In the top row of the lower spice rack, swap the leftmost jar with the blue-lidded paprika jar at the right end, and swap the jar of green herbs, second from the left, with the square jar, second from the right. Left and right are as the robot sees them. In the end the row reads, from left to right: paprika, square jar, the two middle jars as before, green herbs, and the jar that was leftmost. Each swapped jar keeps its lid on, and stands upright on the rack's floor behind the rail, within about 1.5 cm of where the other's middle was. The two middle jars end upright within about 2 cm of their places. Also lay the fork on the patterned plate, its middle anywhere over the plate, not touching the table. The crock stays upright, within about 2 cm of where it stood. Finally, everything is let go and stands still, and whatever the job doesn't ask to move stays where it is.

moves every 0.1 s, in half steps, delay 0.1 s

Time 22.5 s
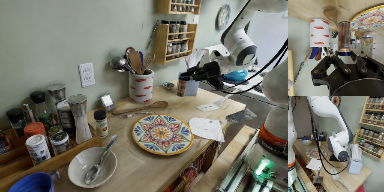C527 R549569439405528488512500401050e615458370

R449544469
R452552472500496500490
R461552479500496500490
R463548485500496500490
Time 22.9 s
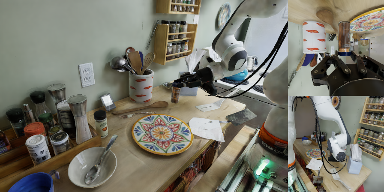C527 R541577433406529483517498401050e611460376

R473548492
R481546497
R489542500
R493532503
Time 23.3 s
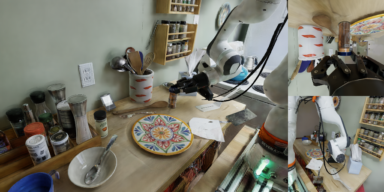C527 R539583432406530481519497402050e608462382

R493526503
R493520503
R492518501
R493518499
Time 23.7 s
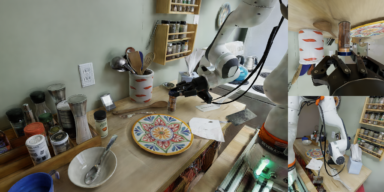C527 R539588433407530481519497402050e607464386

R493518499
R492516497
R493510499
R493504499
